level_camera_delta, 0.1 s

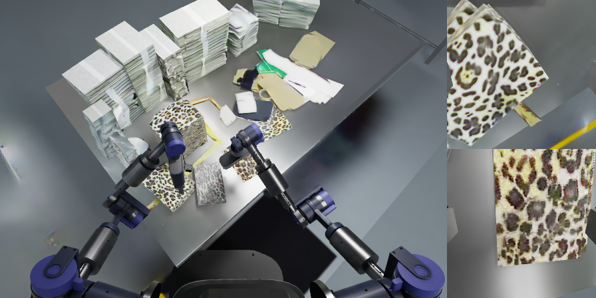R 86 1212 568, 7 96 26, 82 -20 53, 86. L -155 1136 434, 3 98 -21, 15 -21 -97, 90. Camera 1310, 2 89 46, 100 -2 0

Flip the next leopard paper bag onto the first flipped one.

R525482497499501503504 L502499501501500500501
